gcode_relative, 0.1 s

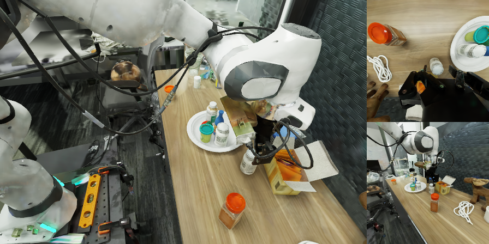R 622 -76 88, -2 0 -100, 16 99 0, 68. Camera 341 -361 549, 19 69 -69, 97 -26 0

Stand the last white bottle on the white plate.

G91 G1 X-0.2 Y-0.2 Z0.4 A0.0 B0.0 C0.0 S68.2
